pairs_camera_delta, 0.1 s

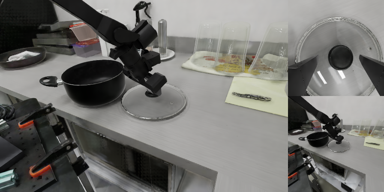R 26 -28 605, 44 57 69, 57 42 -71, 86. Camera 359, -7 -84 -54

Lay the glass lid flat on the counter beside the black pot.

position x=+1 y=-2 z=+0 rotation rx=+0.2 ry=+0.5 rz=+0.1
